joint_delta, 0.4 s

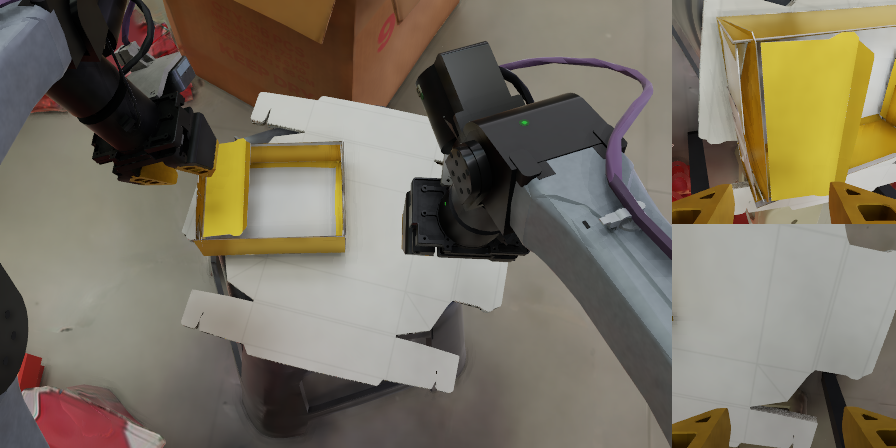R joints 24 104 82 -62 0 21, 328 -85 115, 10 4 -99, 5 -100 -4, 46. L joints 4 120 98 -74 23 -1, 381 195 101, -7 -40 -92, 12 -91 39, 38. Camera 118 7 700, 34 4 -94, 10 -99 0

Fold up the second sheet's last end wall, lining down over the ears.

R414354348556509420505 L455487505507387433509
